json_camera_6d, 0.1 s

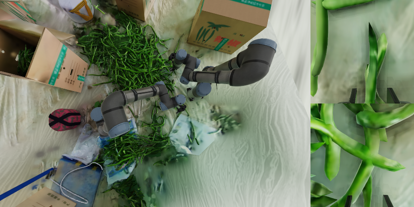R 196 -342 1146, 0 8 100, 86 -51 4, 40. L 185 -5 1120, 0 8 100, -80 60 -5, 40. Camera 1154, 0 -8 -100
{"right": {"position": [0.196, -0.342, 1.146], "rotation": [-0.507, -0.859, 0.072, 0.862, -0.505, 0.043], "gripper": 0.040}, "left": {"position": [0.185, -0.005, 1.120], "rotation": [0.598, 0.799, -0.063, -0.802, 0.596, -0.049], "gripper": 0.040}}

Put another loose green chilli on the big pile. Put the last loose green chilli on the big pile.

{"right": {"position": [0.195, -0.343, 1.164], "rotation": [-0.543, -0.837, 0.070, 0.840, -0.541, 0.046], "gripper": 0.040}, "left": {"position": [0.184, -0.004, 1.138], "rotation": [0.593, 0.803, -0.064, -0.805, 0.591, -0.049], "gripper": 0.040}}
